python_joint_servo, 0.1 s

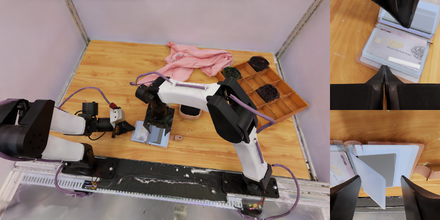R joints 60 126 96 -60 0 64, 175 59 29, -1 0 -100, -8 -100 0, 61. L joints 4 79 6 16 67 57, 181 173 21, 28 -90 -33, -96 -29 -2, 0. Camera -116 -3 714, 50 5 -86, 11 -99 0
right.servo_j([1.042, 2.207, 1.679, -1.045, -0.005, 1.120])
right.gripper.move(0.061)
left.servo_j([0.071, 1.378, 0.098, 0.275, 1.162, 0.987])
left.gripper.move(0.000)

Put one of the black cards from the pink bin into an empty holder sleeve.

right.servo_j([1.042, 2.209, 1.675, -1.050, 0.003, 1.120])
left.servo_j([0.072, 1.381, 0.093, 0.243, 1.121, 0.995])
